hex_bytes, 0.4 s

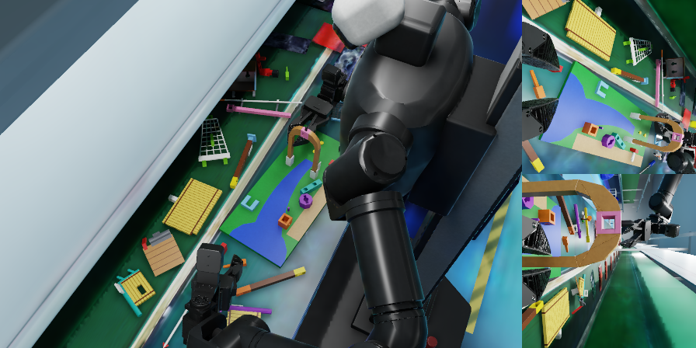R 90 1153 895, -57 0 -82, -82 0 57, 14. L -80 1075 501, 14 57 81, 99 0 -17, 30. Camera 1265, 0 83 56, 100 0 0

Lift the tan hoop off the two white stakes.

8017F880A800800800FFF800800800800800800AD6
